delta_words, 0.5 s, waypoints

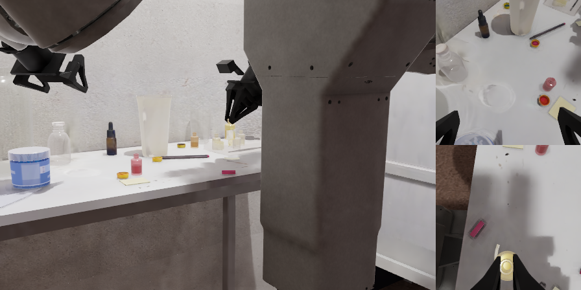R 32 123 1065, -49 78 -39, -61 1 79, 11. L -315 42 913, 25 62 75, 95 0 -31, 89. Camera 245, 0 18 98, 100 0 0

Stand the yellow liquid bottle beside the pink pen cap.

R down 19 near 35 ccw 1 close 11 L right 0 tipaway 0
